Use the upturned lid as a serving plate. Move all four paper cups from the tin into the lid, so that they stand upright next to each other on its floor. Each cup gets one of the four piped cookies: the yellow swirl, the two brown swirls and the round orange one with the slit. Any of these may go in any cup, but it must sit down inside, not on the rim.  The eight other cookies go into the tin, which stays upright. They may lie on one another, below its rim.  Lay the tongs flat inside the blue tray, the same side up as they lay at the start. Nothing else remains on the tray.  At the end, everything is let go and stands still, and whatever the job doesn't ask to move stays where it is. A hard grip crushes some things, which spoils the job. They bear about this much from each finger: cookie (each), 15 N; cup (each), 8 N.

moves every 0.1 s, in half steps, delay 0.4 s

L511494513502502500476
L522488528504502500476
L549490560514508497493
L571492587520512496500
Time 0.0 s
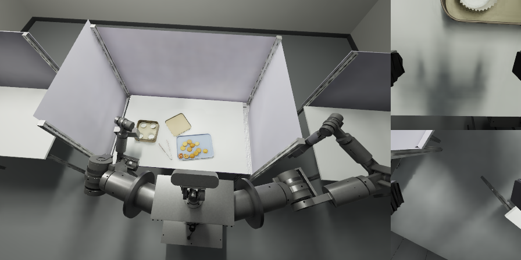C563 R659772350501600501582499558096e719712301 L377839402501600499600499494096e370822351

L580498596522514498500
L584504604526516496500
L580516596522514498500
L573524589520512500500
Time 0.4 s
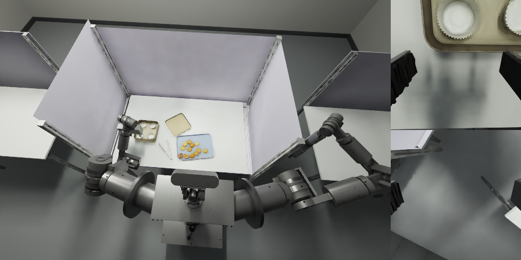C563 R659772350501600501582499558096e719712301 L389837418503599511599498487073e374820356

L549524558512508499500
L524524530504504500500
L509512515
hold
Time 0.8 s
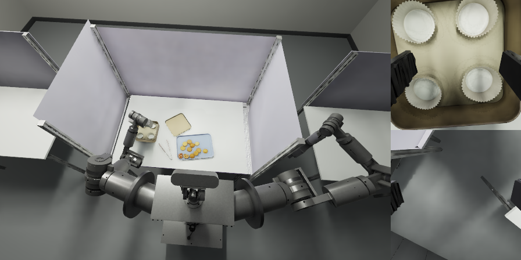C563 R659772350501600501582499558096e719712301 L405840438506596527598500478073e378818359

hold
hold
L502502494500500500492
L503504488500500500492
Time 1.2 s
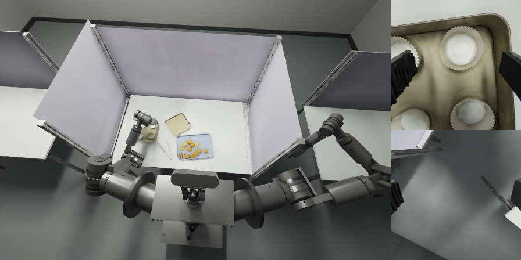C563 R659772350501600501582499558096e719712301 L408843442507596528597500476073e380818359

L504522498
L505538510
L505538512
L507536513
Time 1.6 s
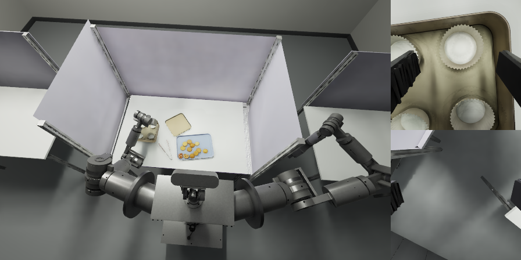C563 R659772350501600501582499558096e719712301 L408844441507596528597500476065e380818359

L507540513
L503544512
L500524504500500500489
L500506498500500500489
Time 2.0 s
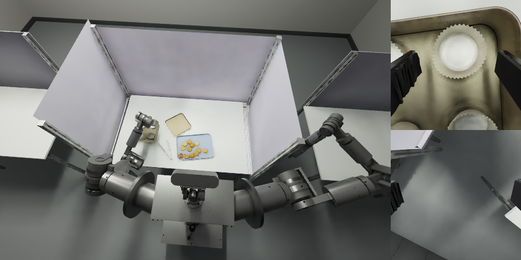C563 R659772350501600501582499558096e719712301 L410852443507596529597500476065e380820357

L500500500
hold
L498488496
L497476492500500500507
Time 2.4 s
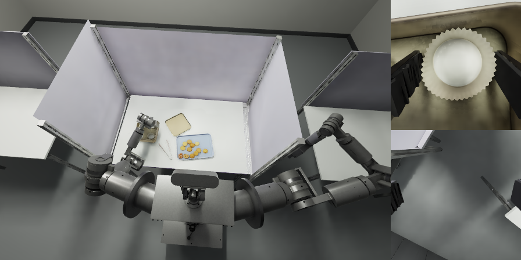C563 R659772350501600501582499558096e719712301 L410857445507596529597500476057e380820356

L493454485
L488434477
L493448483
L497466492
L498484496
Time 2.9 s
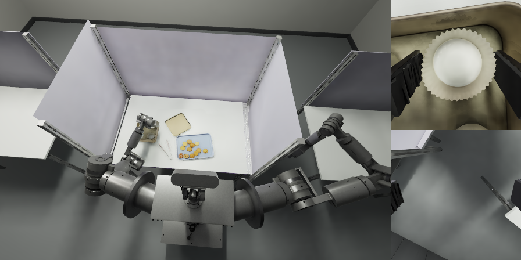C563 R659772350501600501582499558096e719712301 L409851442507596528597500476057e380820356

L500496500
hold
hold
L502490498
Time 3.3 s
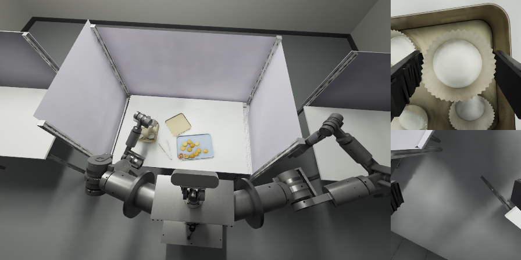C563 R659772350501600501582499558096e719712301 L408843440507596529597500476057e380819358

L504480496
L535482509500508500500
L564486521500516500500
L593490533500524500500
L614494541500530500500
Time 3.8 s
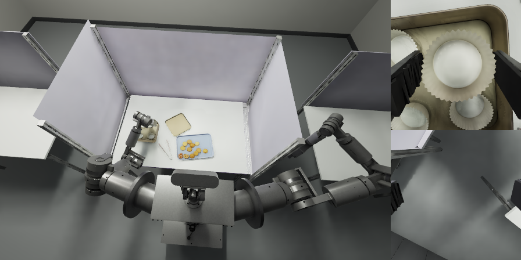C563 R659772350501600501582499558096e719712301 L408841439507596529597500476057e382818360

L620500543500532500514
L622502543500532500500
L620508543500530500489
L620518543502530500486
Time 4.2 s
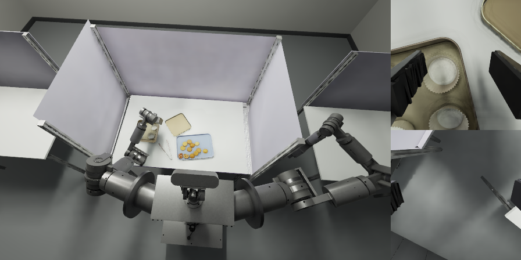C563 R659772350501600501582499558096e719712301 L428839446512596527591500460055e390812366

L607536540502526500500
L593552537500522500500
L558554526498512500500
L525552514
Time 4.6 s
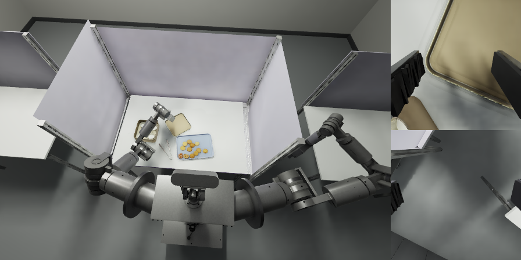C563 R659772350501600501582499558096e719712301 L454842456518595523579500439056e403802374

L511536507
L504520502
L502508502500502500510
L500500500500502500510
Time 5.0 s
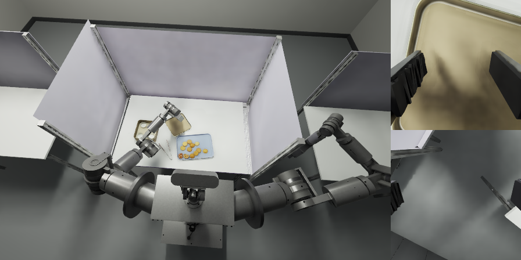C563 R659772350501600501582499558096e719712301 L468855462521596521573499431055e411795377

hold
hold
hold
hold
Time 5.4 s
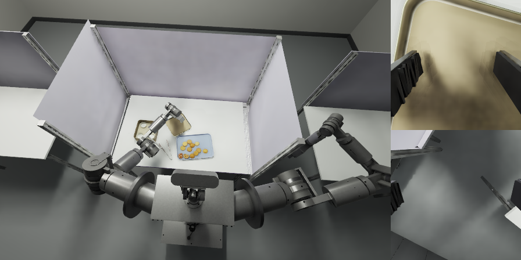C563 R659772350501600501582499558096e719712301 L469857462521596521572499431065e413794377

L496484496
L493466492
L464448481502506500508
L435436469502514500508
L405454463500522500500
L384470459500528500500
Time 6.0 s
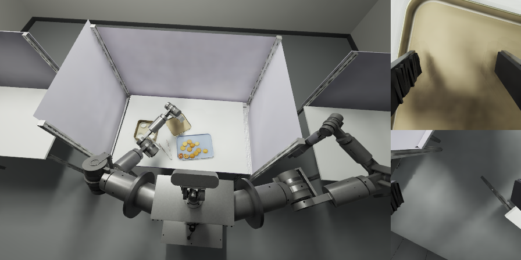C563 R659772350501600501582499558096e719712301 L468853461521596521572499431065e410796377

L374484458500530500500
L374492456500532500500
L374498456500530500500
L374502456500530500500
